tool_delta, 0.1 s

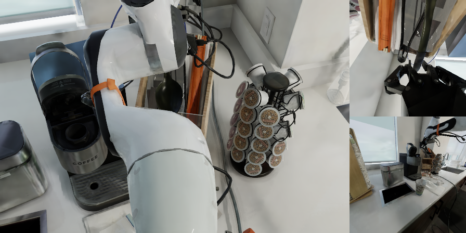R -26 520 752, 8 69 72, -99 16 -4, 44. Camera 940, 1 76 65, 100 -1 0

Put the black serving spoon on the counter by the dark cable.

R499500499500500500460
